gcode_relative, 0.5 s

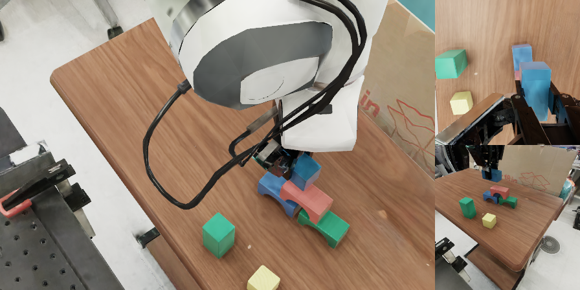R 577 -52 104, 0 0 -100, 99 15 0, 29. Camera 303 -286 731, 29 42 -86, 82 -57 0

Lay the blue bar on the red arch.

G91 G1 X3.2 Y-20.3 Z-7.4 A0.0 B0.1 C2.2 S0.2
